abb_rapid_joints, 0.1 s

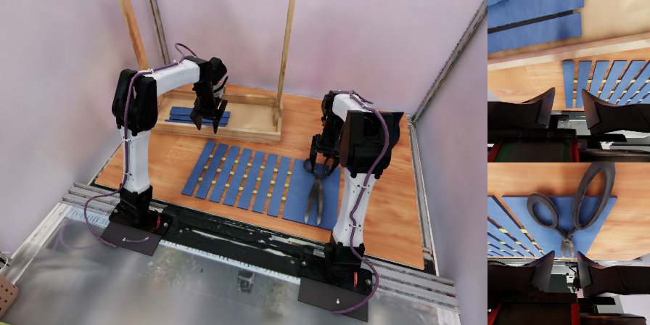R joints 13 118 95 -75 -2 12, 312 -219 64, -16 1 -99, 0 -100 -1, 50. L joints -15 111 96 -64 -3 -15, 363 205 102, 17 0 -98, 0 -100 0, 60. Camera -325 -133 810, 61 18 -77, 28 -96 0
T_ROB_R: MoveAbsJ [13.0,118.1,94.5,-74.6,-2.2,12.2], vmax, fine, tool0;
T_ROB_R: g_MoveTo 49.6;
T_ROB_L: MoveAbsJ [-15.4,111.3,95.6,-64.2,-3.0,-14.5], vmax, fine, tool0;
T_ROB_L: g_MoveTo 60.4;

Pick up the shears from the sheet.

T_ROB_R: MoveAbsJ [13.0,120.8,90.8,-70.5,-2.0,11.6], vmax, fine, tool0;
T_ROB_R: g_MoveTo 48.3;
T_ROB_L: g_MoveTo 59.7;
